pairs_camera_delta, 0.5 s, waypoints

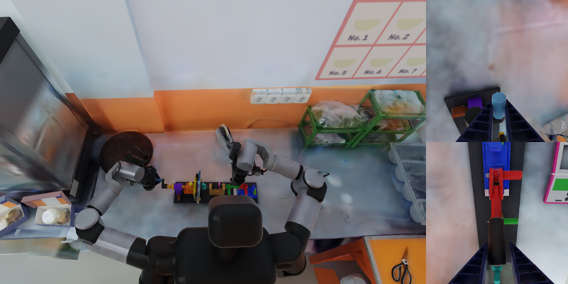R 104 194 1210, -6 51 86, 1 86 -51, 30. L -293 207 1300, 22 29 93, 1 -95 30, 16. Camera 1320, 1 -53 -85

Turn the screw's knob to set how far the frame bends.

R: position x=+0 y=-1 z=-1 rotation rx=+0.1 ry=-0.1 rz=+0.0 grip=-1 | L: position x=+2 y=+0 z=-14 rotation rx=+0.1 ry=+0.0 rz=+0.0 grip=-16
